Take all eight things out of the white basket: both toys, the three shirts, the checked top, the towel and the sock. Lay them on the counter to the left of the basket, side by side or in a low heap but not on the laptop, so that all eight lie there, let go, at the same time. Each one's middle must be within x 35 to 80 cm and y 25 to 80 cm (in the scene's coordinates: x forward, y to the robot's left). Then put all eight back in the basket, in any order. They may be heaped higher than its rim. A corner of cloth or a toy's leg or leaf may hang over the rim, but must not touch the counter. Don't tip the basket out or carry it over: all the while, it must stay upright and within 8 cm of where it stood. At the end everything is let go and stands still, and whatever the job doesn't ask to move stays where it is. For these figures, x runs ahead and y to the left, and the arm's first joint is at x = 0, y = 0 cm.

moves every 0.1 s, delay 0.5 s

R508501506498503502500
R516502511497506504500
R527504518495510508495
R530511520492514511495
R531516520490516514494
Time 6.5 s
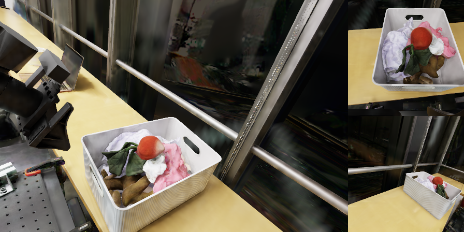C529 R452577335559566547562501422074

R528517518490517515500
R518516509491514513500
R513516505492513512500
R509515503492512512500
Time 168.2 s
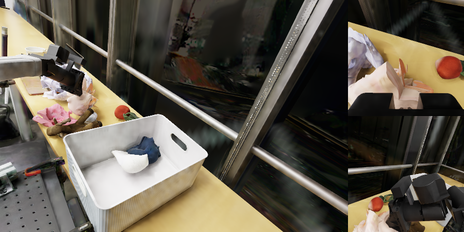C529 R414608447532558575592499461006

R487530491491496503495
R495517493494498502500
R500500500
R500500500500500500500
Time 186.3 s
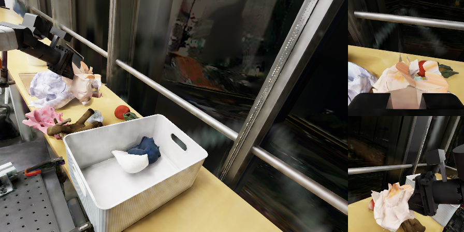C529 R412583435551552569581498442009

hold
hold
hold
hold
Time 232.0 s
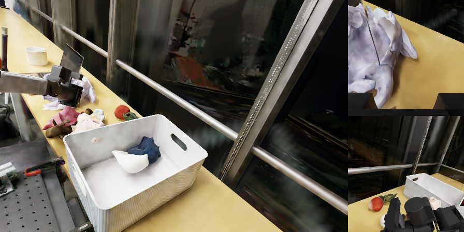C529 R406625452509555583599500489030

R484413491512492499506
R484422492512493499506
R487428501514493499500
R483423498514492499500
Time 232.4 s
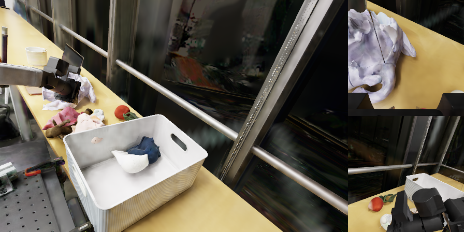C529 R406617446509558581599500489035

R478421487511491500505
R480427490511491499506
R483430499514492499500
R481424496514491499500
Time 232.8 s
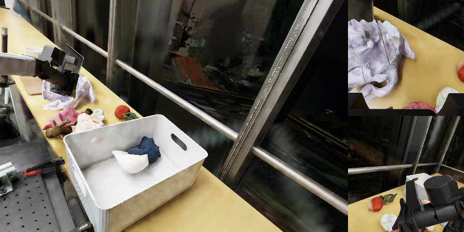C529 R404605441508558581600500490041

R479420486512490500506
R480424489512491500506
R484425499516492500500
R482415497517492499500
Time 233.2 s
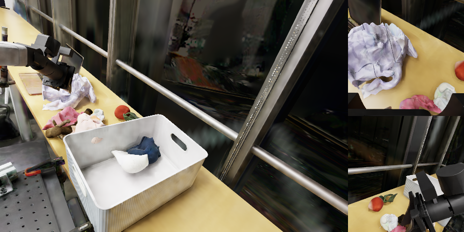C529 R402596435505561579600500494046

R484425501516493499504
R481417491515491499505
R483423496516492499500
R480415489515491500500
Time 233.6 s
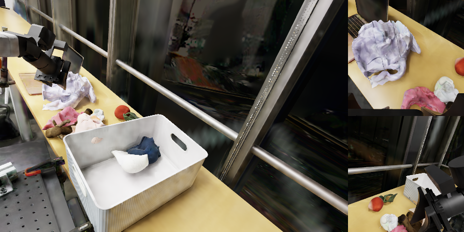C529 R399592429502565576600501497053

R484423495516492500500
R482423492515491500500
R481424488514491500500
R483432492514492500500
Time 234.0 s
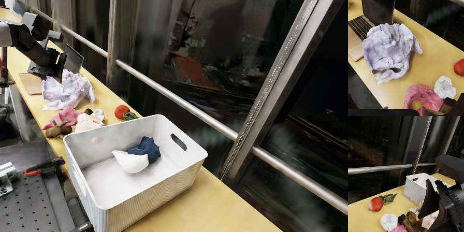C529 R397585425500566575600501500057

R485441498515493500500
R488453503515494500500
R490457506515495500500
R490456508516495500500
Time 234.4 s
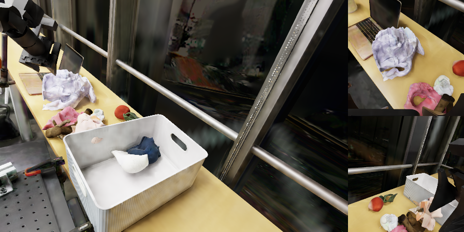C529 R395574419497567574600501503057

R490455509516495500500
R492457509516495500500
R494462510515497499500
R498471510512498499500
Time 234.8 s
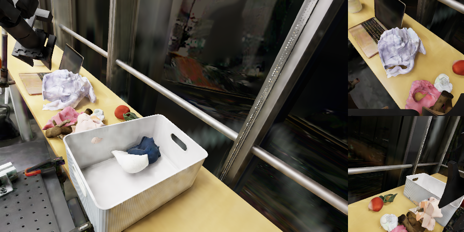C529 R393570417496568573600501505057

R500484510508499499500
R501497509503500500500
R502506506
R502509503
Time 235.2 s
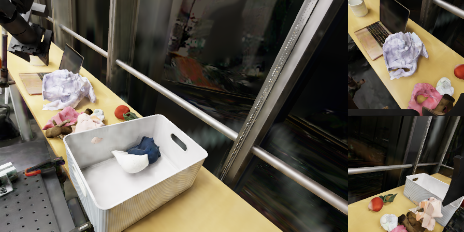C529 R391565416493564577600502508057

R502510503
R502511502
R501511502
R501510502
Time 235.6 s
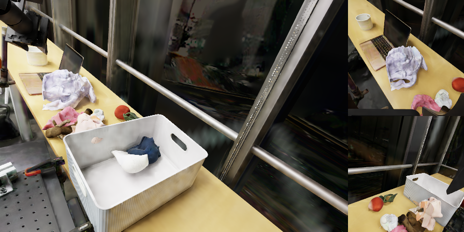C529 R390557418492555583599500510057

R501508502
R501505500
R501502499
R501498498
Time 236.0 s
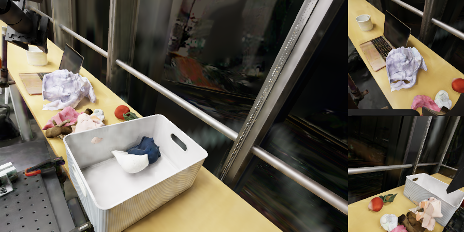C529 R390557418492555583599500510057

R501498498
R501498498
R501498498
R501498498
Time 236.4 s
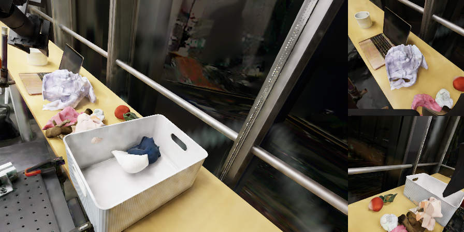C529 R390559419492557582599500510057

R501498498
R500498498
R500498498
R500498498
R498504502501502505500
R496509506502503509500
R493517510502505516505
R490518514504506520505
R489514517506507524505
R489508519508508526500
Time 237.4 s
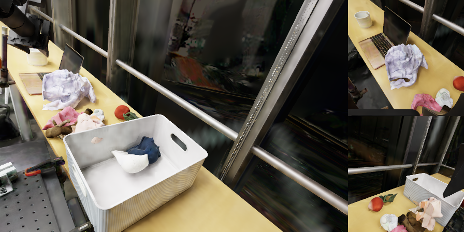C529 R390560419491557582600501510057

R489504521509508527500
R488502522509508527500
R487504522508508527500
R487509522507507528500
